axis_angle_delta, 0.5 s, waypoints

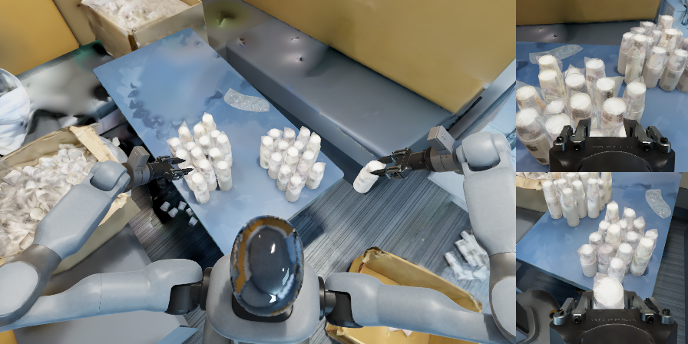R 393 -323 341, 24 55 -80, 91 -41 0, 40. L 419 295 217, 55 -50 -67, -67 -74 0, 47. Camera -92 12 1170, 47 3 -88, 8 -100 1

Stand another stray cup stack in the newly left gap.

right position: 0.0 0.0 0.0; rotation: 0.34 0.08 -0.94 0.1; gripper: 2.4
left position: -0.8 3.3 0.1; rotation: 0.08 0.09 0.99 4.5; gripper: 4.6
